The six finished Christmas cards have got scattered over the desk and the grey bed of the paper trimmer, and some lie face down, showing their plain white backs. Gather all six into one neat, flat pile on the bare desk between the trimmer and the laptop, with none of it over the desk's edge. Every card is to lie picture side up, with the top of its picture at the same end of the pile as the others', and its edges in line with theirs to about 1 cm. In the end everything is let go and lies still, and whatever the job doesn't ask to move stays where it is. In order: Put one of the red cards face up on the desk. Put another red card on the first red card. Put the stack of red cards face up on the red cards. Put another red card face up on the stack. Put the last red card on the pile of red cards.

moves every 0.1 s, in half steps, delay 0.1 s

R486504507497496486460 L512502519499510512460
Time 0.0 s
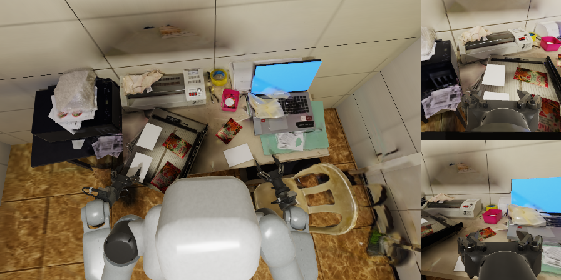C571 R569766319470526592595505530090e580709165 L405767312517558579598501479090e410724167

R471510514495494469460 L522506540500522522460
R448520530493486450460 L551514557501546542460
R436534541490480436470e563526545 L567530563500562558469e328460600
R429536551491472433482e590540573 L581538554501570560481e326440621
R425542551489466434491 L583544537503574559491
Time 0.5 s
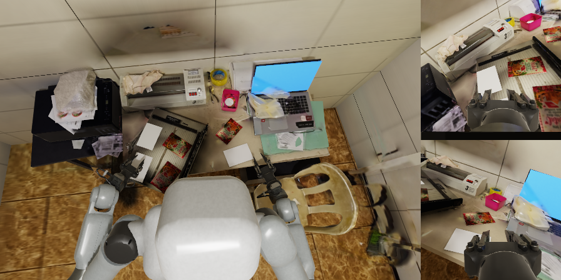C571 R561775324477546586586468540036e588713173 L416771324522565573577534446036e385719182

R429546556487462435500 L583548523504576556500
R429546560486458437500 L582550517505578554500
R434546565486454440500 L584552507506580553500
R439550566486450440500e519594672 L582552499507580550500
R447548573484448441500e473606657 L592550483509582545500
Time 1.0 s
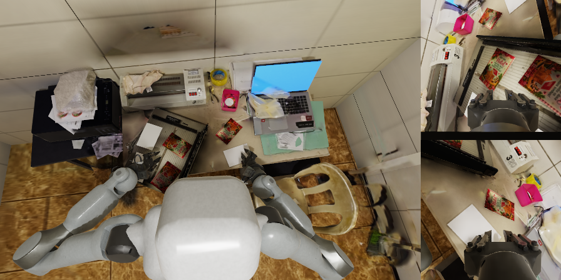C571 R547791335484571569537440570030e610728208 L439783328532576557500560420031e359706218

R448554580479452445500e404642633 L598544477513578538500
R457530580487464460500e382626595 L578530468507552523500
R463518565490478476500e384600563 L557516467503528510500
R470504538497492495500 L529506481501514506500
R486498516 L513502494
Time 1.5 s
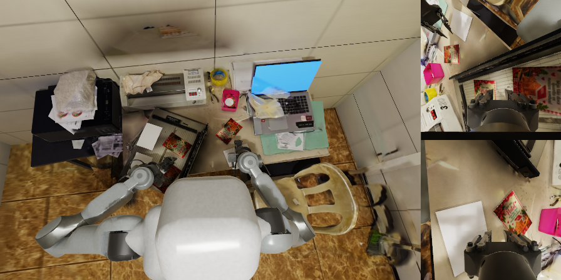C571 R538801349493584554490445583030e593752232 L458792320537581545448558438031e363719229

R497500504
hold
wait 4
R496514502 L497514499
R495528503 L494528501
R496534497e453522472 L495532498
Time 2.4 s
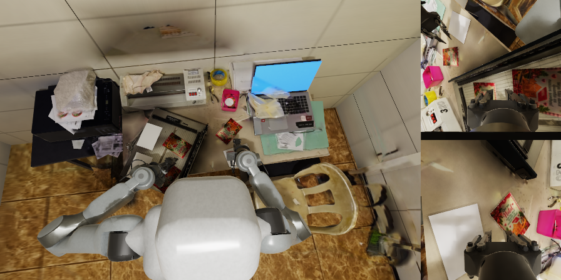C571 R537803350493583555490444582030e589754231 L458794321537581545447558438031e363720229

R499532494e442526464 L496528497
R498524483 L496516493
R501510479 L494506487
R507508465e465506453 L484506477
R512508456e455506437 L478506469
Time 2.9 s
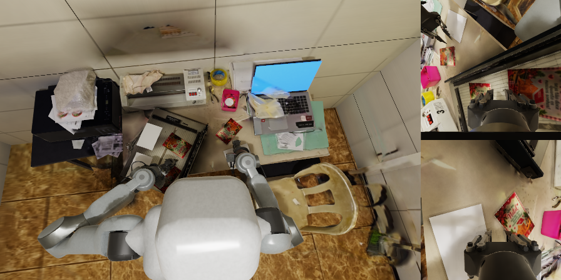C571 R538806349493583556489444582029e583756225 L457797320538581545447559439030e363718228

R512508447 L470506457
R515508441 L464506446
R517508445e486484436 L468506449
R515508450e479486441 L474506457
R510508462 L486488476
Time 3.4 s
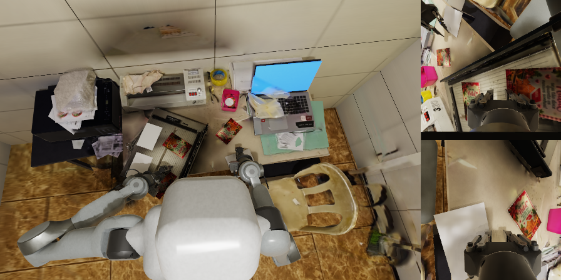C571 R541806339492583556489444582029e578755212 L450797311538581546447559439029e357704225

R506508472 L493468490
R502488486 L488468486502498499500
R498468492 L478480469505498497500
R504466487503498501500e501490479 L459492431509498491500
R513476473506496504500e507474452 L444494410514498488500
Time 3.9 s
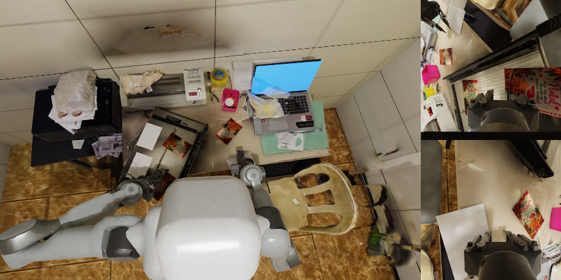C571 R542803334492583555490445583029e577752205 L446791305539578549450562440029e354687228

R521494440513490507500 L431506389514496488500e509366585
R529496423521482507500 L427510387515494486500e511430557
R538510402521480505500 L424514388513494487500
R540514402521480505500 L422516394514494488500
R540520402523480506500 L439516419513496491500
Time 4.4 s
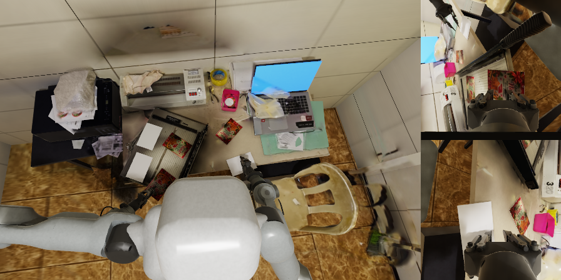C571 R546798320475567570483426565029e583730181 L429789280548559565465581452029e354664241

R541524403523480506500 L456516439508498494500
R538528416517484503500 L478508473
R530524436512488501500 L490506489
R515514463504494500500
R508512485
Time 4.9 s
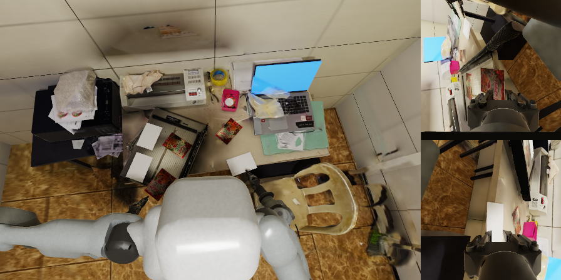C571 R552800305463552577479415548029e586711169 L424791272549556567467583455029e353668239

hold
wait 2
R503512496512500505500 L499510498512500492500
R504522494523500511500 L496522497521500485500
R506538490533502517500 L491534496534498478500
R505536497543502523500 L490530503544500471500
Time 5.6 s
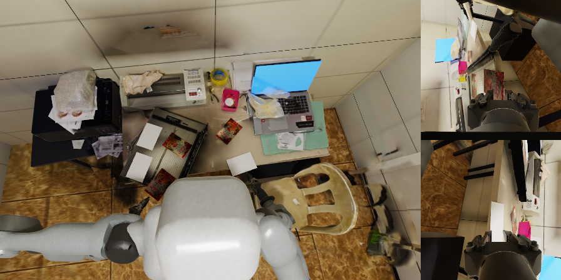C571 R553802304460540583483408536029e585714171 L425792272553542573476591465029e353678232

R504540503544502525500 L492532506546500470500
R500534513546502524500 L490530516548498471500
R494526528530502514500 L499522525531498482500
R487522540512502505500 L505520533515498495500
R486502538506500504500 L511504535508500498500e514522479
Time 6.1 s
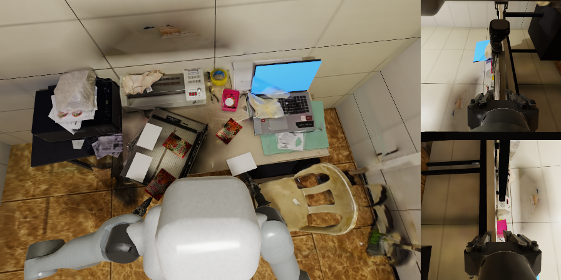C571 R553808307457502590500400503029e581734182 L426797274558502581500600498029e361707213

R486500530 L516500528e510510479
R492500515500500500471 L504498516501498502471
R496498506500502500471 L504498507500500500471
R498498501501502502481 L503500501500500500481
hold
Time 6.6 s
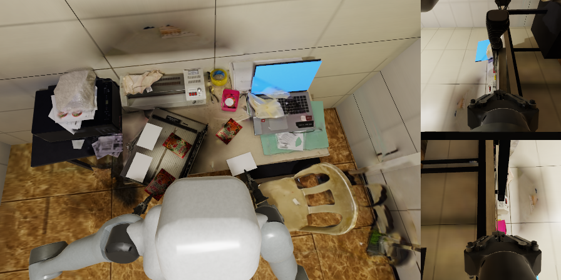C571 R551808312457500590501400501001e580738185 L428797278558499581500600500001e362710210

hold
hold
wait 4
R500482500497500504499 L505484506
R500462500495502507499 L513466512
R503424510486512534500 L530442543
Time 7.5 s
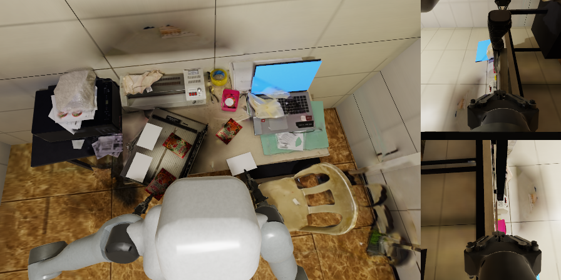C571 R550806312458501591504400503001e579736183 L429795279558499581500600501001e362709211

R504398521475520557499 L550430569
R503384528476524568499 L565422593
R506380530478526572499e514440462 L568428605
R512390532481526574499e535444476 L570434613498502501499e495492512
R504400530483518573499 L571440614494502505499e496498511
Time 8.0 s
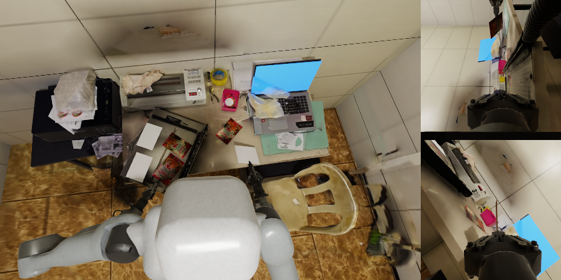C571 R554783319478503598559421515001e576725173 L443781299558502581499600498001e358703217

R513430522488516555499 L577442613491504509499
R517452516494512537499 L581448612489504510499
R513482507497506517499 L584452610489504510499
R503490501e521492505 L590460607487504509499
Re521492507 L595468604486506512499
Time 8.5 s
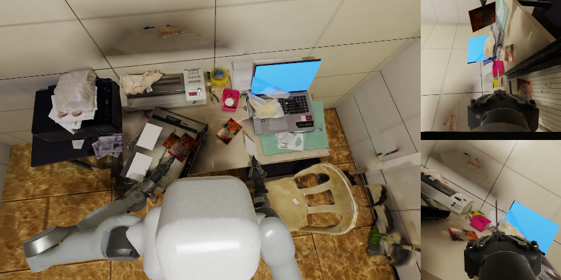C571 R557771324488504599586450512001e579720170 L463773328559520578488598485001e361711222

L599472603486506512499e562622547
L607484592486506512499e581630567
L610492586486504512499
L618514566484504513499
L625528549484506513499
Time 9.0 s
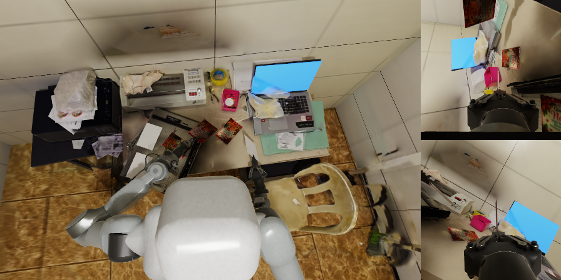C571 R557771324488504599586450513001e581719171 L493773352558541570473591469001e381741239

L621544522487506511499
L610550505491502509499
L581550488494502505499e571536520
L558536486
L522524491
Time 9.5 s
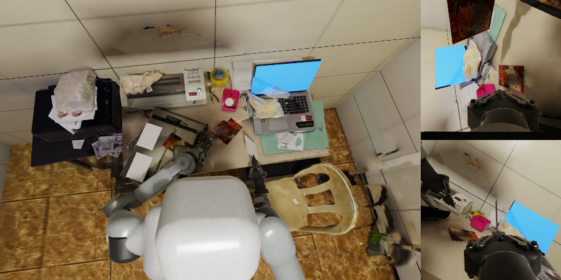C571 R557770324488504599586450513001e582719171 L516782354557549566467587463001e401754253

L510510493
hold
hold
L512508514
L526512529
L531516536
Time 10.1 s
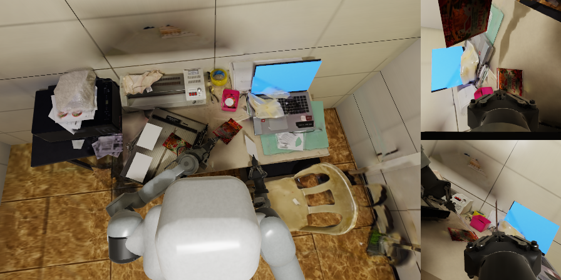C571 R557770324488504599586450513001e582719171 L519785355557550565467587463001e404755253

L529522535
L517524521
L509520509
L504512503498500501514
L503504501498502501513
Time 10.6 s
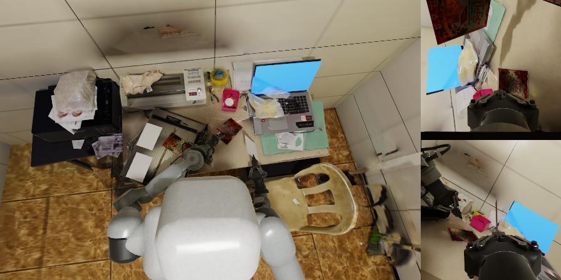C571 R557770324488504599586450513001e582719171 L524789361557550565467587463002e410757258

L502500499500502500510
hold
hold
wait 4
L495522494
L488542486
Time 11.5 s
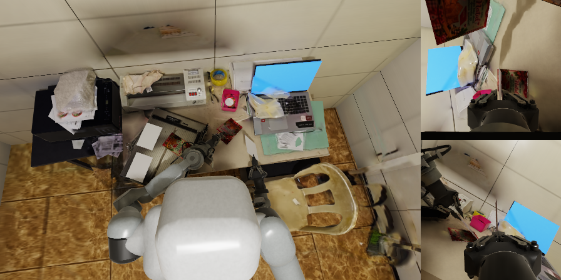C571 R557770324488504599586450513001e583719172 L524790361558549565467587463012e410757257

R496500511494496514499 L488562486
R490500521488494529499 L495566494
R481502534479490547499 L497552499
R475508544470486560499 L502536499
R473508549467486564499 L496512493
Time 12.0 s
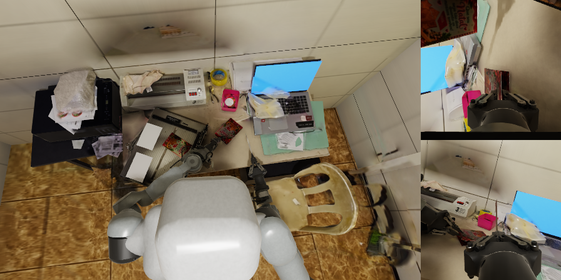C571 R555773328482515597595479521001e589718176 L522803359557550565466586463012e409757254

R474510551466490562499 L488502481
R474514551463494561499 L483482479
R477514552459496561499 L482464482
R480516555458500559499 L466430481500498500517
R486518556456504556499 L450406480498496501517
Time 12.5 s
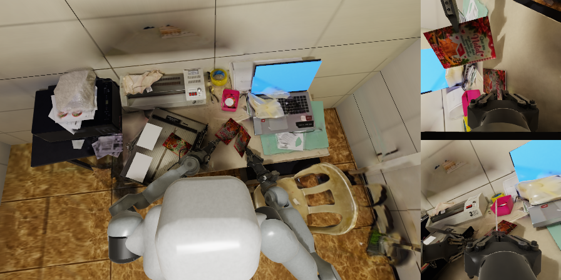C571 R548780338462534586586546520001e602723190 L518800355557551564466586462015e405756251

R487522558454508555499 L425398480495494503512
R491520563451510554499 L402408475490492503500
R493520566449512550499 L382430479489488505500
R497518571449514546499e523536609 L375448478488488508500e430456459
R497510562463512534499e540506598 L368468479488488508500e431450452
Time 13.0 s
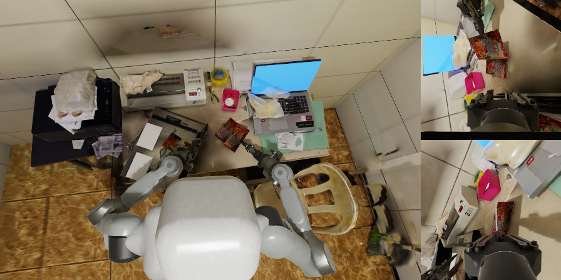C571 R543788350447550568551583479001e603737208 L493782348549560563465580451029e387746245

R506512548475506517499 L366478482488486508500
R505508527487502506499 L364494483487484509500
R505500515e531474527 L364500483488486508500
R503500505e538464517 L362510484487486511500
R504506498 L361514487487486511500
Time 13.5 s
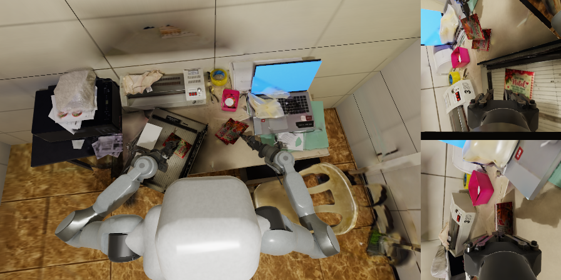C571 R543790358443553563539585464001e609736222 L458781343537571560466570437029e370729234

R504504498 L363522486488486508500
L359530486489484510500
Re520480508 L369536485489486510500e471428470
Re521476510 L378538485491488509500e478436475
R501504497 L410530489494492505500
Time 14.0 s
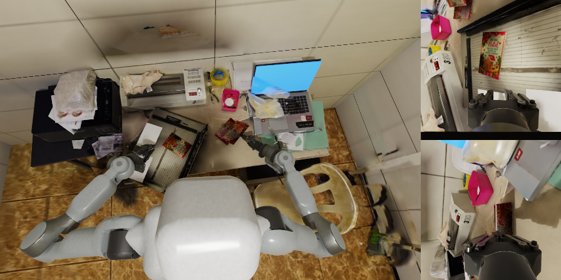C571 R543790357443553562540584464001e613733224 L422789339523580556470560426029e358708225

L436524492496496504500
L470512497
L488504499
hold
hold
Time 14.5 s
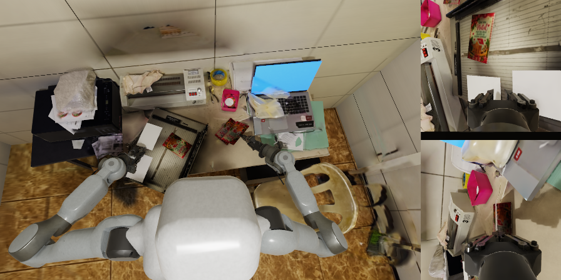C571 R543790357443553562540584464001e614732224 L414792338521581554471558424029e356702224

hold
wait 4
R485504514 L502514499
R471508526 L501528497
R462510532 L501534497
R462514535 L498528501
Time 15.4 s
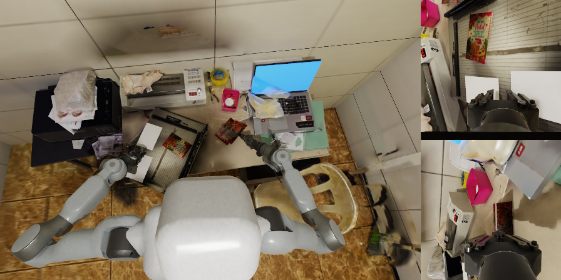C571 R540792360443554562540584463001e612734227 L414795338521581554470558424029e357703223

R474516524e462542514 L496516493
R485512514e465536502 L494506483
R495506507501502502514 L487506460498502501500
R498500505501502502513 L484506445
R500498504500500500511 L482506442498504501500
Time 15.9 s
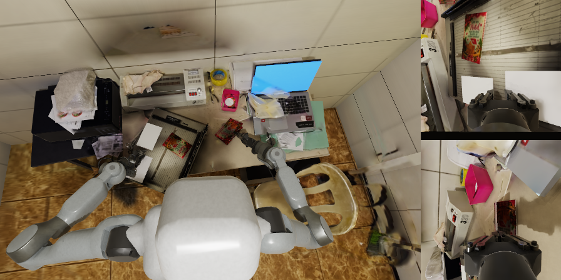C571 R536796364443553562539584464011e606741230 L412797332522580555470560425029e356693226

L484506441
R504516498e486512494 L491490464
R506536495e481516489 L499476480496504504500
R503542496 L495474476
R497538499 L485482461504500500500
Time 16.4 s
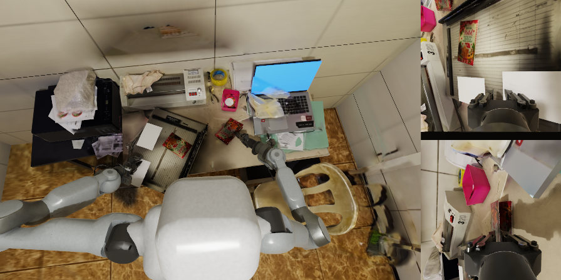C571 R537800363443553563540584464014e605743229 L410793325523581555469559426029e354664241

R504520494 L472496422512494496500
R512504485 L465498399519490493500
R518486478 L458506380519488493500
R516472474 L458506385521490494500
R512446449512492487516 L458512385521490494500
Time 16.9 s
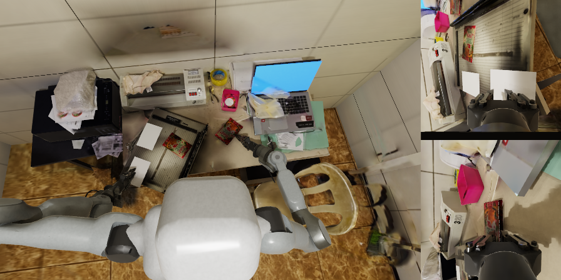C571 R539802360443553563539585463014e606740225 L403789306523568570477574436029e356654244

R511428423521486476516 L458516385522488491500
R503428400533474463511 L467516407517492494500
R502436392541466453500e561374425 L474516430512494496500
R499458409527476464500e546392445 L486508467506498499500
R495474431512484479500 L494510483
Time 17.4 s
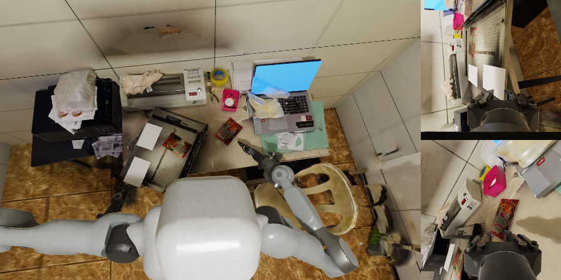C571 R542785342447551568565576495029e615722209 L395790285521553582487585449029e354665239

R497486468504494489500
R498496487
hold
hold
hold
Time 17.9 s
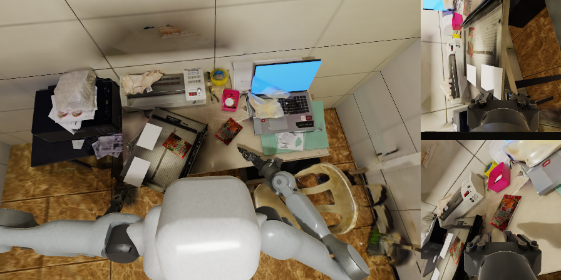C571 R541782335447553567571571500029e618714205 L394791284521553582486585449029e353668238

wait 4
L500510500512502496493
L500520500523504493493
L497528504537504488494
L495528512546506486500
L492526520552508487500
L489520528553506489500
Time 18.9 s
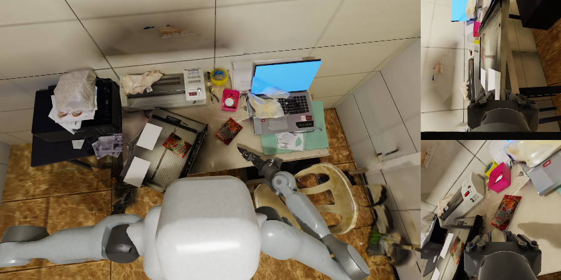C571 R541782335447553567571571500029e618714205 L397795285530523592495597477022e354688225

L494516537537504493500
L499512543521502498500
L500498540511500499500e513526478
L505496531e509510478
L499496516502498499478
